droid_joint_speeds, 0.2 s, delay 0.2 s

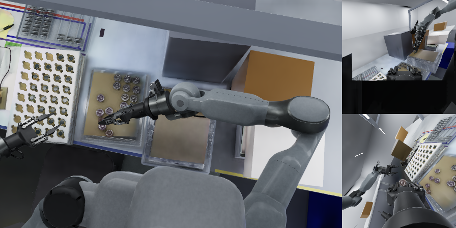R joints 17 65 -76 104 125 -24 -11, 235 256 283, -36 86 -36, 56 -11 -82, 31. L joints 134 -57 -94 -110 -40 -14 67, 207 420 277, 69 -59 -42, -70 -69 -16, 45. Camera 114 -4 1320, 18 4 -98, 19 -98 0

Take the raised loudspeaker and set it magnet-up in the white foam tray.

[-0.13, -0.01, 0.17, 0.00, 0.62, 0.02, -0.03, 1.00, -0.15, -0.58, 0.39, -0.24, -0.45, -0.28, 0.10, 0.49]
